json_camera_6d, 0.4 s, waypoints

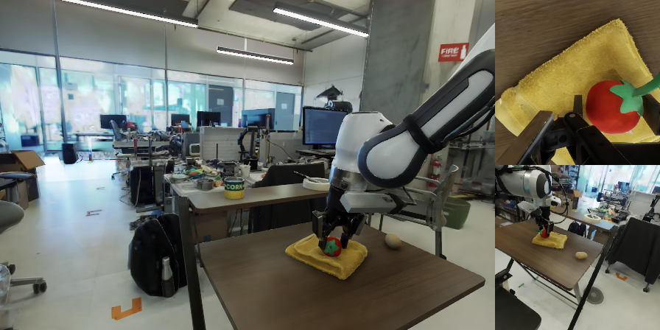R 226 212 636, -10 95 28, -97 -3 -25, 60. Camera 366, 3 -98 -17
{"arm": {"position": [0.226, 0.212, 0.636], "rotation": [0.231, 0.297, -0.926, -0.968, -0.028, -0.251], "gripper": 0.060}}

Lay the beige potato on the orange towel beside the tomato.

{"arm": {"position": [0.241, 0.167, 0.637], "rotation": [0.221, 0.305, -0.926, -0.970, -0.029, -0.241], "gripper": 0.076}}
